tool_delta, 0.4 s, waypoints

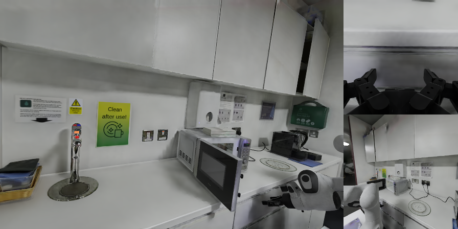R 623 548 931, -44 53 72, 85 -1 52, 85. Camera 489, 1 10 100, 100 -10 0

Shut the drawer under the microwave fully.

R500500482500500499501
